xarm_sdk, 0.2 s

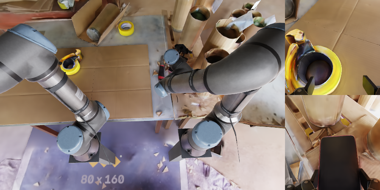R 507 -274 58, 46 -33 -82, -58 -82 0, 75. L 490 483 82, 27 -58 -77, -91 -42 0, 88. Camera -159 -20 928, 45 -1 -89, -4 -100 -1
right.set_servo_cartesian([506.6, -274.0, 58.0, 179.8, -34.7, -35.0])
right.set_gripper_position(726)
left.set_servo_cartesian([490.2, 483.3, 81.7, -179.9, -40.0, -65.1])
left.set_gripper_position(850)

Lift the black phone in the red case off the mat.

right.set_servo_cartesian([511.2, -222.1, 57.4, 178.9, -31.6, -22.5])
right.set_gripper_position(338)
